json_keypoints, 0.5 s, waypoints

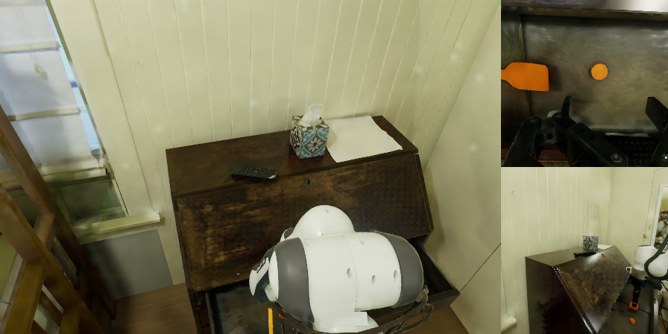R 344 -7 25, 1 -1 -100, -23 97 -1, 87. Camera -173 157 1074, 75 -5 -66, -7 -100 1
{"arm": {"points": [343.0, -6.3, 145.4, 356.2, -59.4, 25.9, 331.5, 45.1, 25.0]}}

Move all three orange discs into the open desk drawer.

{"arm": {"points": [340.7, -6.3, 146.5, 353.6, -58.9, 26.6, 328.3, 46.0, 26.5]}}
